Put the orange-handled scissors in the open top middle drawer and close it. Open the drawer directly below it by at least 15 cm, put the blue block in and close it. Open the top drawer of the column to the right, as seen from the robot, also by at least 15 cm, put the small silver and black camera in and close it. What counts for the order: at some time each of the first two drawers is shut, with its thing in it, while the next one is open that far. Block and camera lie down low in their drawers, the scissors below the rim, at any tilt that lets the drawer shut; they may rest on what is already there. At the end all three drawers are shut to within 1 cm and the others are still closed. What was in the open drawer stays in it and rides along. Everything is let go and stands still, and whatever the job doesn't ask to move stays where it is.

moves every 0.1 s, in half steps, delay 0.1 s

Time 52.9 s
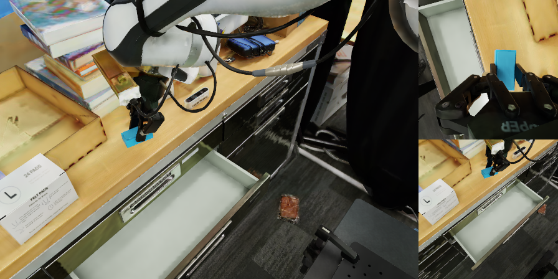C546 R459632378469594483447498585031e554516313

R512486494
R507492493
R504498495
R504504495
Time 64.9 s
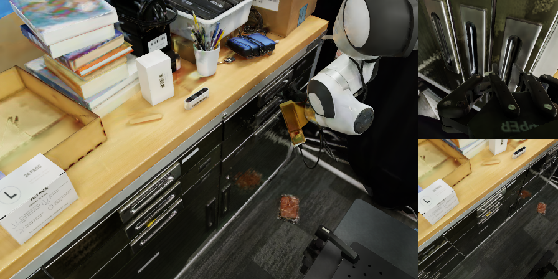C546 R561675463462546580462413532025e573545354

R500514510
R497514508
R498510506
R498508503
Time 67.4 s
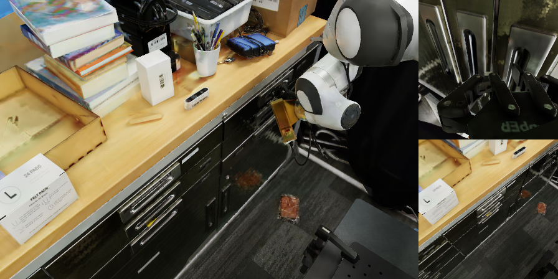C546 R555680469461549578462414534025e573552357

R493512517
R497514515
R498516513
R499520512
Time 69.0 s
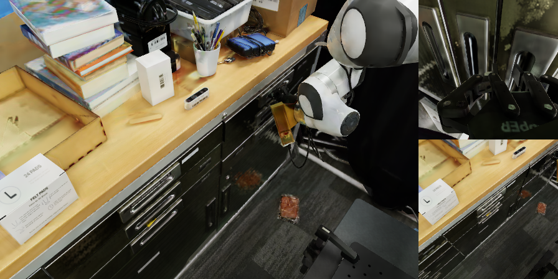C546 R555681469458543580465411530026e577554359

R619566403491504491500
R607564414491504489500
R594564425491506489500
R598564423491506489500
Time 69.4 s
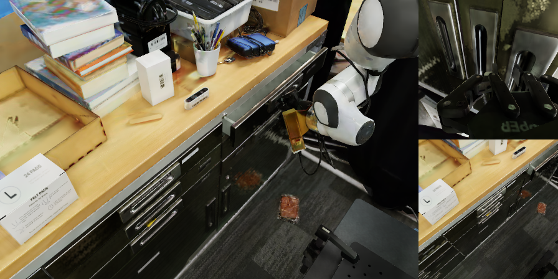C546 R562681463457542580466410529026e582550358

R607566414491506489500
R600566419491504489500
R610564409491506489500e542502503
R619564403491506489500e545502503
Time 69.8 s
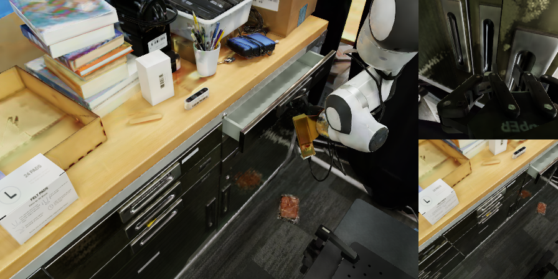C546 R568681457457542580467410529026e585548358

R603564416491506489500
R590564427491506489500
R594564425491506486500
R604564417491504486500
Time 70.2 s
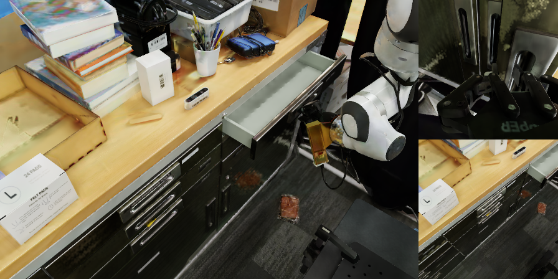C546 R576681451457542580467410529026e590545356

R599564421492504487500
R595544423491506489500
R588524430491506489500
R578510440491506489500
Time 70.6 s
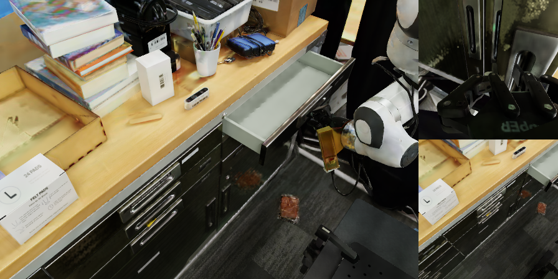C546 R583681445457542580466410529026e593543355

R567494448493506490500
R561478453494506491500
R553464457496504492500
R536464467499502494500
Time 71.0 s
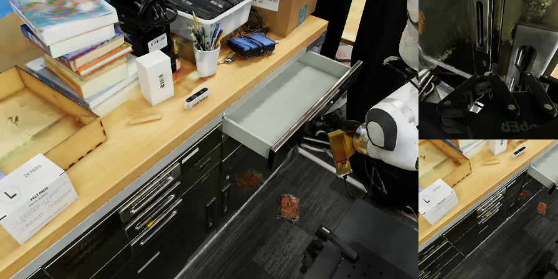C546 R590681439460546579464413533026e594540353

R519468477
R509476484
R503486485
R504490488
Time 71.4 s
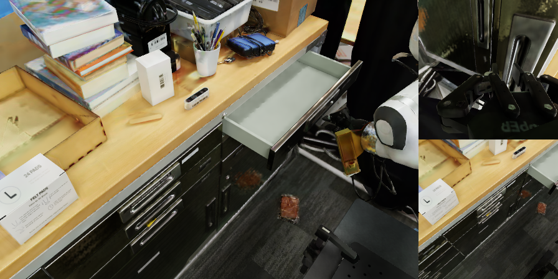C546 R593678437461547579463413533026e595537351

R504490491
R504492495
R501492498
R498496499
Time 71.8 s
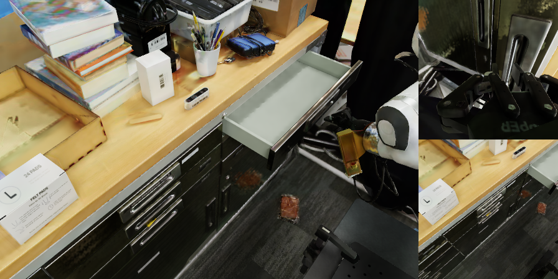C546 R594677436461547579463413534026e595536351

hold
R496502502
R498502503
hold
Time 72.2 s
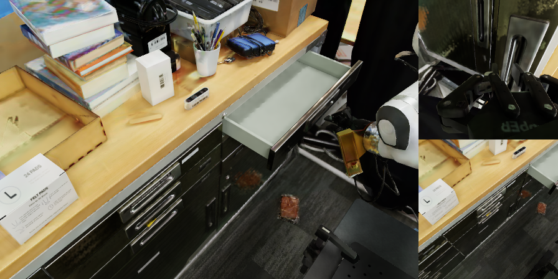C546 R594676436461547579463413533026e595535350

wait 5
R495496496498500499500
R491488491497500498500
R478468472490498493500
R467450454485498487500
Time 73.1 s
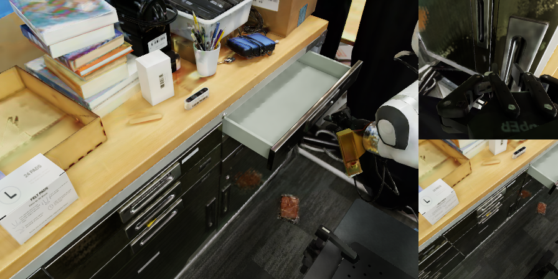C546 R593676435461548579462414533026e594534349

R449418426477496481500
R436392404472494477500
R419370397469490478500
R407360396467488484500
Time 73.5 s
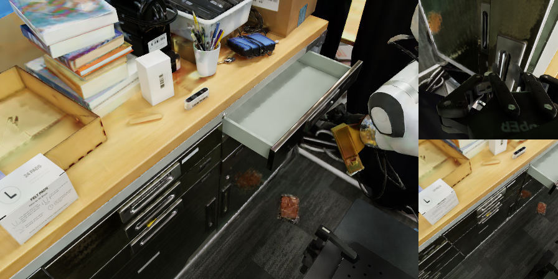C546 R587669428464559572453422541026e590524340

R389358422470480498517
R376364450469474509517
R370372475469470519529
R368382488466468523521
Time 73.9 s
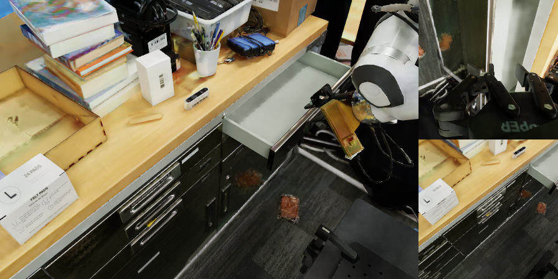C546 R568649419455569557446429545041e586511322

R363392495466470520525
R354396503464472519516
R346406512460478511519
R340416520457482501510
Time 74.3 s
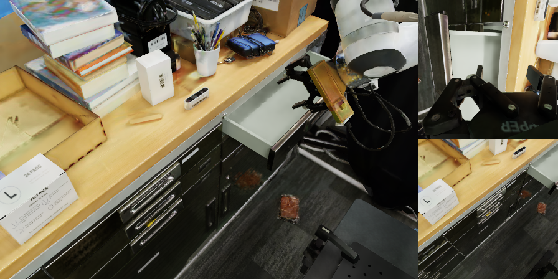C546 R547633418440572535444431547070e585506312

R341436526455490487514
R379460524466496485506
R380476529465502477500
R418496527471504482500
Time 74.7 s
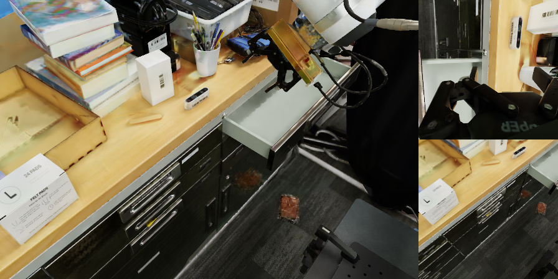C546 R525622418442580515437444554085e582506312

R408504535468506472500
R429510533475506477500
R407510536470510466500
R399514538468510462500
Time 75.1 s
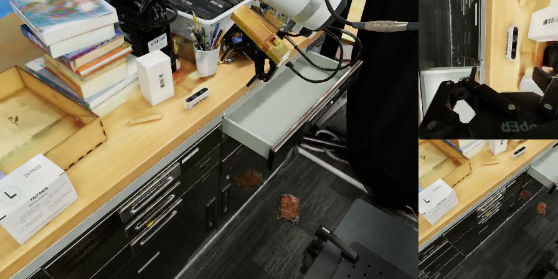C546 R514621420454589505430461560085e578509317

R389516541466510458500
R405530540473510466500
R425544539479510475500
R454552533487508483500
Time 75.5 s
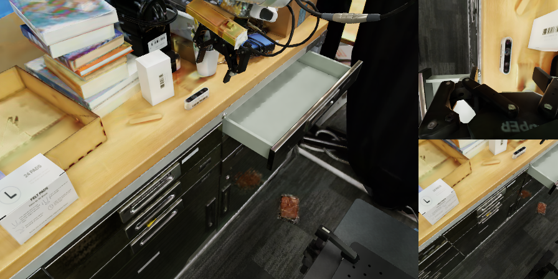C546 R499622421471595493427483566085e570515325

R473550527491506491500
R486532522495504494500
R491514516495504496500
R492500514
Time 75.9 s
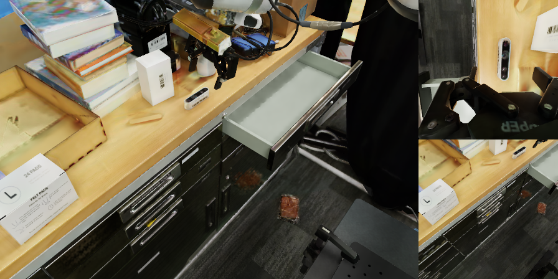C546 R496629423475596490427488567085e565521331

R490496510
R491496509
R491498509
R493502507
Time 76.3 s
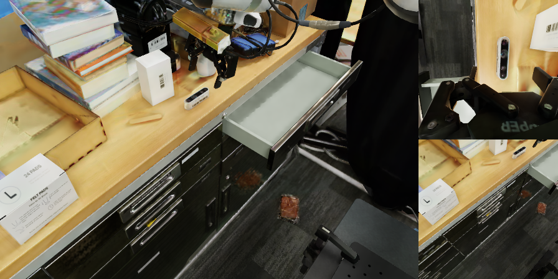C546 R496629424475596489428489568085e565522331

R494504505
R496504505
R499502502
hold
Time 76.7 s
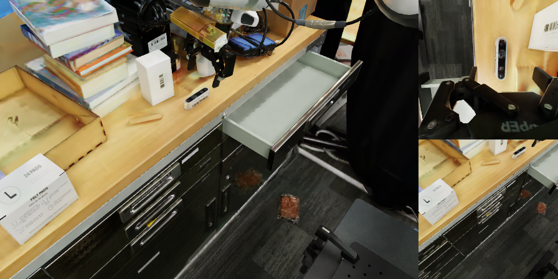C546 R495629424476596489428490569085e564523332

hold
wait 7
R500508497500500500492
R496518495500500500492
R490542493500498500476
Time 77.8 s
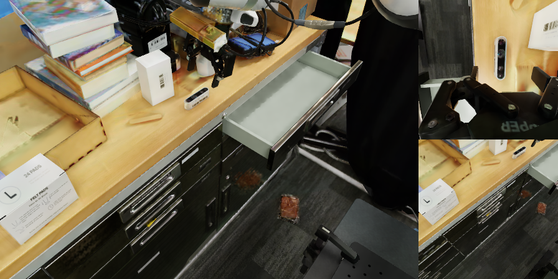C546 R495629425476596489428490569079e563523333

R487566491502498501481
R483576493502498501481
R482578497503500502490
R483564503
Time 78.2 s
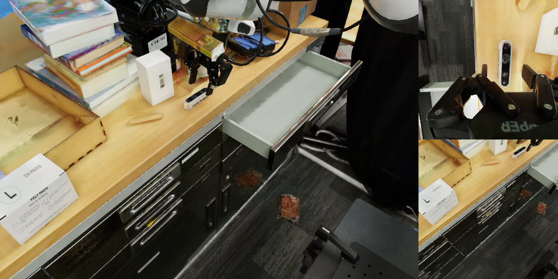C546 R493636422477597487427492568055e562525334

R485550504505500504500
R488532506504500505500
R490518507504500505500
R491510509505500506460
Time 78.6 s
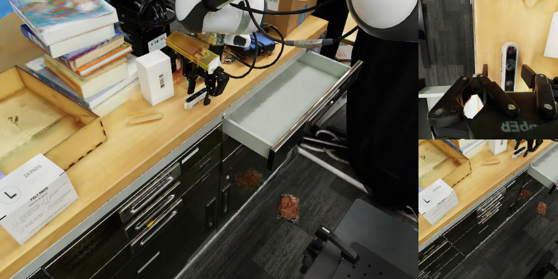C546 R492642422479597487427493568054e560527335

R491508509505500506460
R491508509505500506460
R493508507504500505460
R495508504504500505467
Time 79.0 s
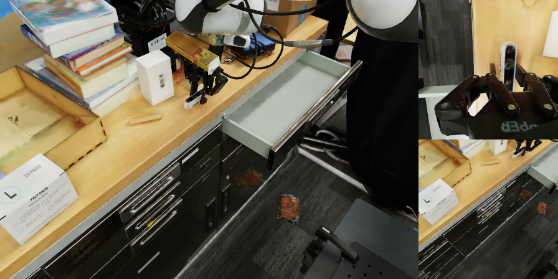C546 R492642422478597488427492568028e560527335

R496508502502500504477
R500502500500500503479
R503496500500500500479
R506474499500500500479
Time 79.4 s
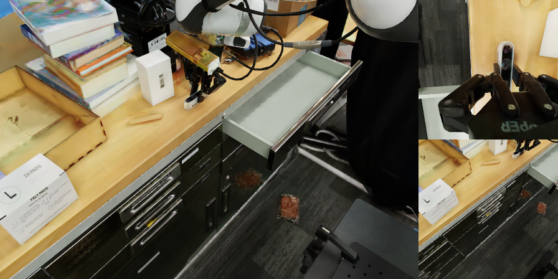C546 R491642423476596489428490568022e560527335

R506454499
R506434499
R505416496
R506420492
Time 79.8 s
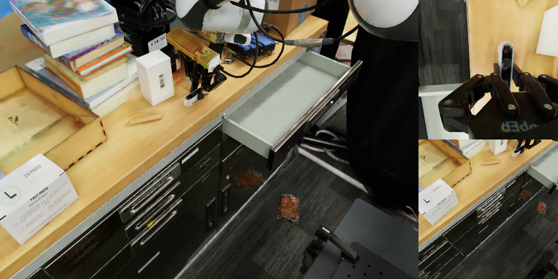C546 R491639424476597490428489568022e560526334

R507432490
R507452490
R507470490
R507480490495502496490
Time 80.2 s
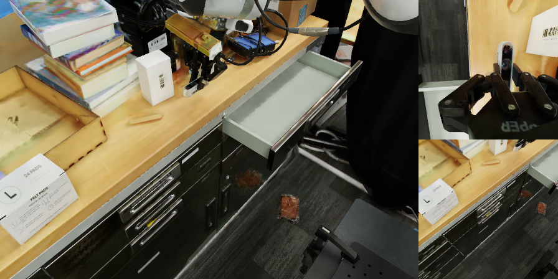C546 R491632424475596491427487568022e562524332

R504482491495502496490
R504482491495502496490
R506482492495502496490
R505482494
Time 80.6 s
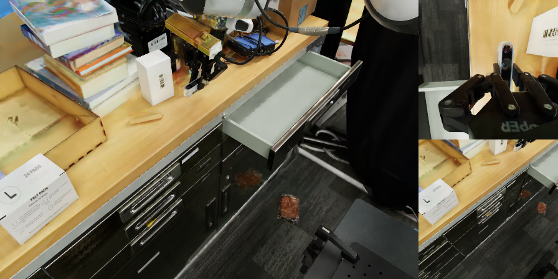C546 R491632424475596490427488568022e562524332

R505484496
R504490498
R503496500
hold
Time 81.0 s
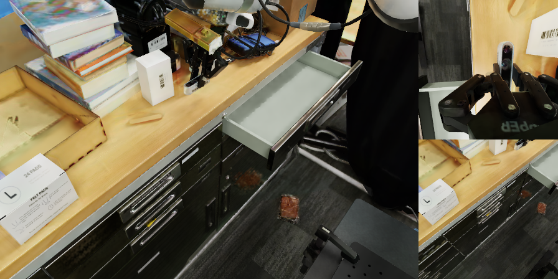C546 R492629423475596489428490569022e562523331

R502506501
R502506501
R502504501
R499504502
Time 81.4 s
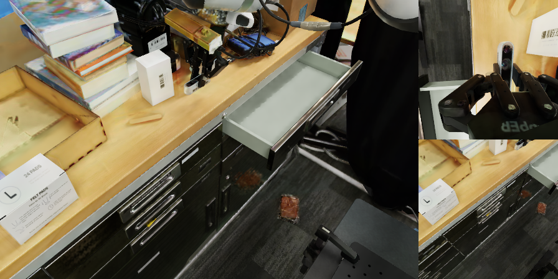C546 R492629423476597489428490569022e562523331

R499504502
R499504502
R499504502
R499504502
R510504500
R520502497499498502490
R550496489497498500490
R576490481494496501490
R618488474492496501490
R647482468488494503490
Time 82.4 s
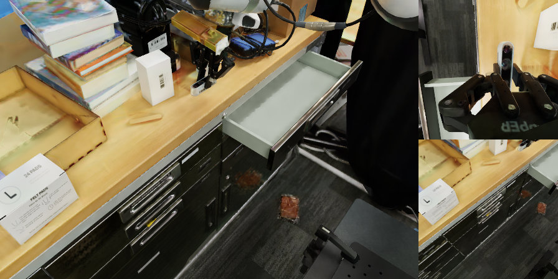C546 R498630423478597488428492569021e564522331

R667500480486494505490
R672522494485494507490
R658556513487494508490
R641582528487494508490
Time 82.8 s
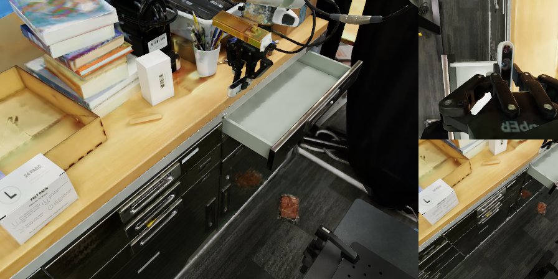C546 R524632423480596481427498568021e570520331

R611616538489494509490
R587642543489494509490
R552662545493496510490
R526674546497496508490
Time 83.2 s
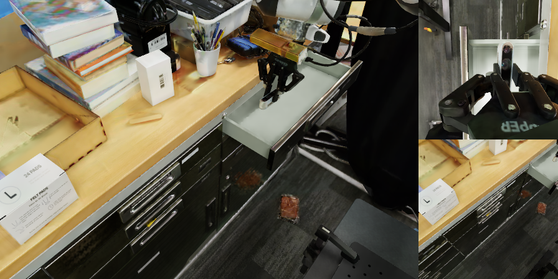C546 R544648426480595474426503567021e573525339

R506662544503498507490
R495644541504498508490e501594570
R491610536505498506490e507576552
R488580533506498509490
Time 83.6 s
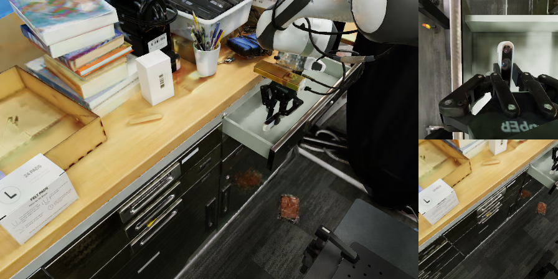C546 R548672428481594472425505566021e571538350

R491554530506498509490
R493538527506498509490
R492522524507500507490
R492514521507500507490
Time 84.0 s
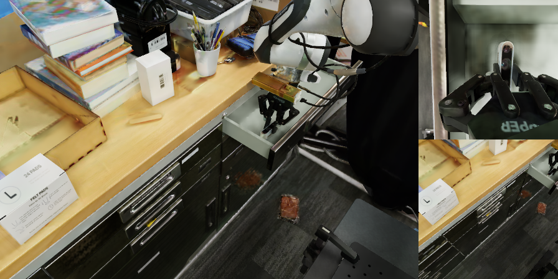C546 R548680430480594471425505566021e572545354

R492510519507500507518
R493510517507500507518
R493510517504500508518
R493510517504500508510
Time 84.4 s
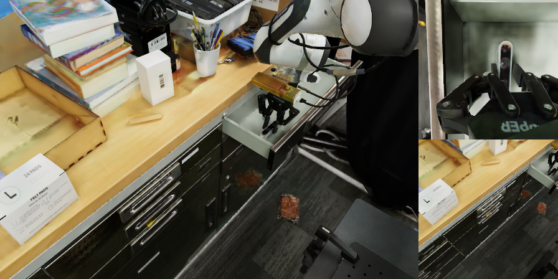C546 R547681431480594472425504566037e572545354

R495508514504500508500
R496506509504500505500
R496502505
R494500501
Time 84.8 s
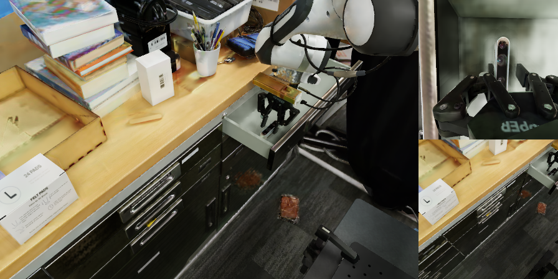C546 R547682432478594474425501566039e573546355

R494498501
hold
hold
hold
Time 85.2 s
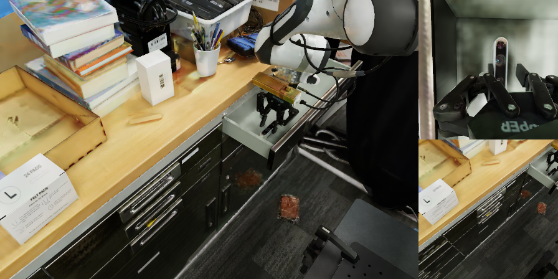C546 R547682432477594474425500566039e573546355

hold
R501488498
R502476497502500501500
R502442497504500505500
R505410494507500507500
R512372487509500511500
R519348474511500515500
